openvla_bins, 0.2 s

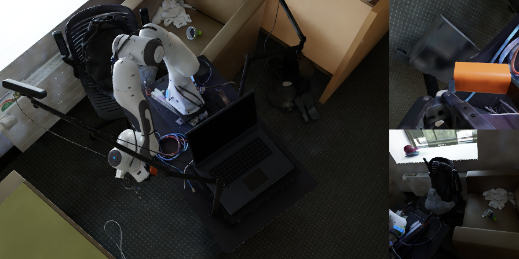R -202 193 1899, 38 23 90, 17 -97 17, 65. Camera 1856, 1 -45 -90

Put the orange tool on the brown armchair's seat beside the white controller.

120 110 137 137 132 143 73
